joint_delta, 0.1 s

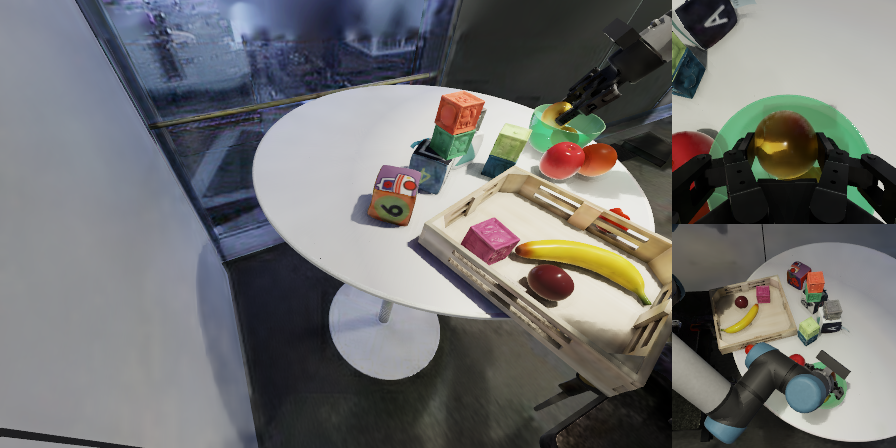R joints -221 -62 101 -132 -61 -84, 633 -208 95, 35 34 -87, 70 -72 0, 52. Camera 284 534 378, 63 -28 -73, -41 -91 -1

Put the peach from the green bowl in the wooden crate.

R538377564535446597460
